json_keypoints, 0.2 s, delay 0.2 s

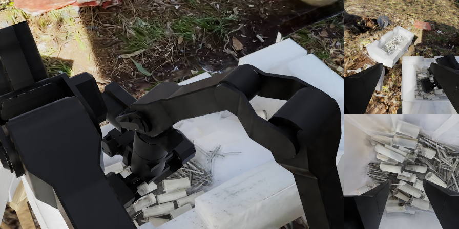R 373 -26 59, 16 6 -99, 23 -97 -2, 57. L 350 154 364, 77 1 -64, 2 -100 1, 86. Camera -127 209 850, 59 -35 -73, -51 -86 0
{"right": {"points": [353.9, -33.0, 177.1, 364.0, 11.7, 59.6, 381.5, -63.5, 57.9]}, "left": {"points": [257.1, 152.7, 440.3, 350.6, 100.7, 364.3, 348.8, 206.6, 363.5]}}

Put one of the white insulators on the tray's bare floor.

{"right": {"points": [368.3, -28.9, 176.4, 365.2, 9.1, 56.3, 383.4, -65.9, 56.8]}, "left": {"points": [257.1, 152.7, 440.1, 350.5, 100.7, 364.1, 348.8, 206.6, 363.3]}}
